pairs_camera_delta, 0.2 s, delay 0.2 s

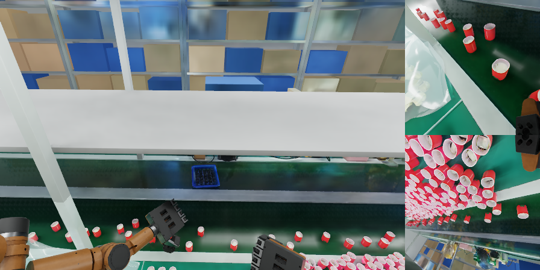R 264 489 719, 49 47 73, 39 64 -67, 47, tips -97 -76 147, -99 -120 154, -78 -141 150, -37 -90 43, -19 -109 35. L -160 453 885, -39 77 51, 5 -54 84, 48, tips -96 75 148, -102 125 155, -77 140 150, -37 91 43, -18 109 34. Base. Camera 837, 1 -89 -45

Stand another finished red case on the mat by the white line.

R: position x=+53 y=-49 z=-12 rotation rx=-0.3 ry=+0.0 rz=+0.8 grip=-1 thumb thumb_x=+0 thumb_y=+0 thumb_z=+0 index index_x=+0 index_y=+0 index_z=+0 middle middle_x=+0 middle_y=-1 middle_z=+0 ring ring_x=+0 ring_y=+0 ring_z=+0 little little_x=+0 little_y=+0 little_z=+0 | L: position x=+0 y=+3 z=+2 grip=-41 thumb thumb_x=-3 thumb_y=+5 thumb_z=-5 index index_x=+7 index_y=-12 index_z=-8 middle middle_x=+28 middle_y=-46 middle_z=-25 ring ring_x=+0 ring_y=+0 ring_z=+0 little little_x=+0 little_y=+0 little_z=+0
